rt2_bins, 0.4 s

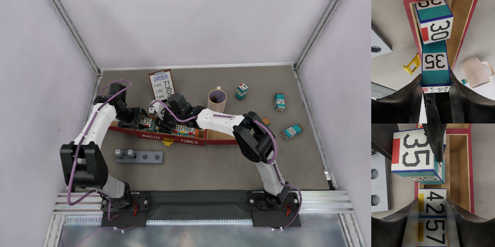R 317 165 93, 13 81 -57, 99 -16 0, 35. L 312 222 141, 23 -24 -94, 95 -16 27, 36. Camera -157 10 965, 49 4 -87, 0 -100 -5

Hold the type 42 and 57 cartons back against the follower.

0 128 128 128 128 128 128 189 127 128 127 128 128 127 189
